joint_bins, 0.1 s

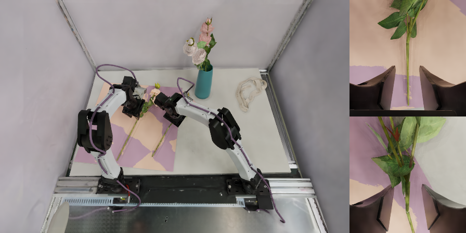R joints 49 132 113 -62 22 86, 334 46 51, 38 -13 -91, -58 -80 -12, 46. L joints -8 104 78 -50 3 12, 349 257 80, 23 -9 -97, -35 -94 1, 40. Camera -180 22 962, 51 2 -86, 1 -100 -2

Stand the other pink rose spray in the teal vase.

128 128 128 128 128 128 5 128 128 128 128 128 128 116
